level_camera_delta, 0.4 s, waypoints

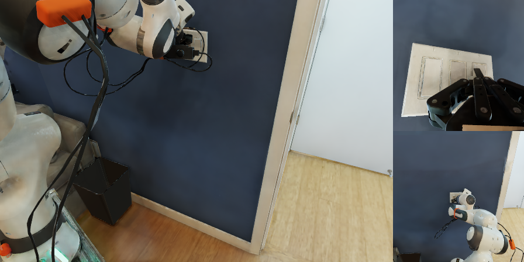R -72 242 956, 10 58 81, -99 0 12, 0. Camera 636, -1 55 83, 100 1 0

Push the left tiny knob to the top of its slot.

R499481495501500500501
